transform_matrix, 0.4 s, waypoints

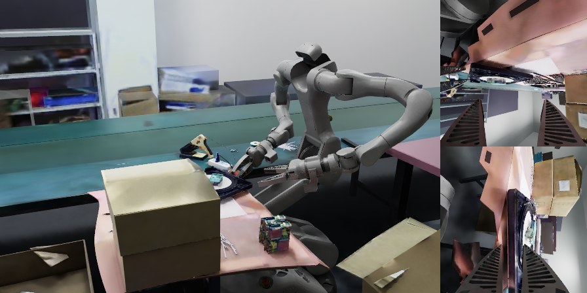R 327 -32 32, 86 38 -34, 31 14 94, 38. L 314 230 123, 77 -56 -32, 58 81 -2, 119. Camera 1006 1629 822, -32 -88 -34, -94 34 0
right matrix: -0.405 0.314 0.859 0.327 0.914 0.138 0.381 -0.032 0.001 0.939 -0.343 0.032; gripper: 0.038
left matrix: -0.265 0.585 0.767 0.314 0.173 0.811 -0.559 0.230 -0.949 -0.015 -0.316 0.123; gripper: 0.119

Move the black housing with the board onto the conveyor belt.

right matrix: -0.405 0.314 0.859 0.346 0.914 0.138 0.381 -0.021 0.001 0.939 -0.343 0.030; gripper: 0.040
left matrix: -0.267 0.584 0.767 0.314 0.173 0.811 -0.558 0.230 -0.948 -0.016 -0.317 0.123; gripper: 0.120
